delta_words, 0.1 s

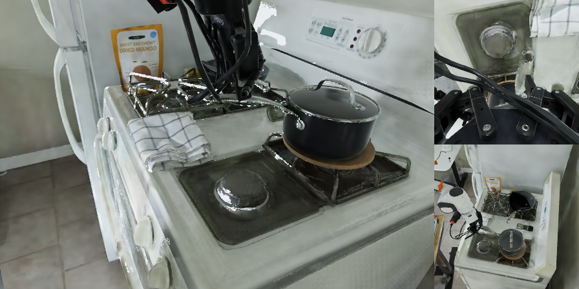R 35 157 430, 21 97 11, -31 -4 95, 57. Camera 349, 2 52 85, 100 -4 0

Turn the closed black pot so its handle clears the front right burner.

R right 31 down 5 away 23 tipnear 2 cw 2 tipright 1 open 1
